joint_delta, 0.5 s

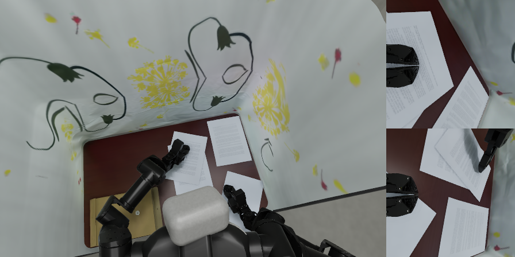R joints 36 -56 28 -129 -36 9 -29, 270 -184 41, 72 24 -65, 33 -95 1, 0. L joints -25 25 -46 -89 34 39 4, 523 11 21, 59 -47 -66, -63 -78 0, 0. Camera 70 -3 1301, 41 -2 -91, -8 -100 -1

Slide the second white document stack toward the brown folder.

R291650577533508716531500 L498500504496501496500500
